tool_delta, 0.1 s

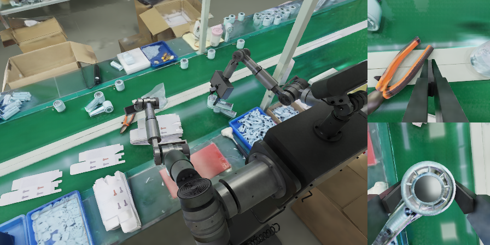R 171 999 912, -34 93 -14, -36 1 93, 59. L -292 1080 898, -25 81 53, 90 0 43, 0. Camera 1137, 0 80 60, 100 0 0

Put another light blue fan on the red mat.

R500500500500500500459 L500500500500500500500
